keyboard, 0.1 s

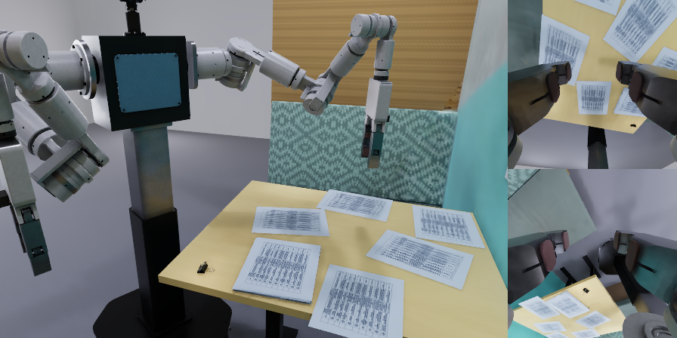R -494 471 710, 2 100 1, -62 0 79, 101. L 413 418 1241, -3 100 1, -11 0 -99, 102. Base. Head 16 51. Camera 672, 0 34 94, 100 0 0

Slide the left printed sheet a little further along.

L> d17 f20 w9 q8 B 0 0 -0.1
